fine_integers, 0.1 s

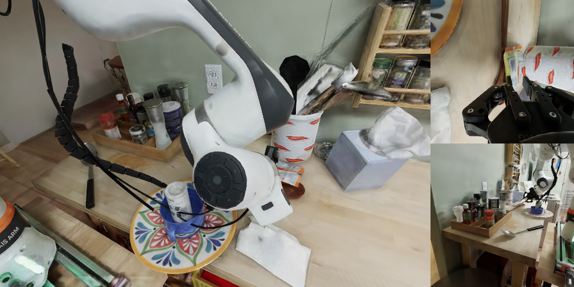R 440 -453 67, 77 -1 -64, 64 -2 77, 28. Camera 22 -546 469, 69 43 -58, 48 -87 -8
44010,-45285,6659,17231,16793,7958,2790

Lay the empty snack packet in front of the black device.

45035,-45826,5236,17286,16888,7774,2839
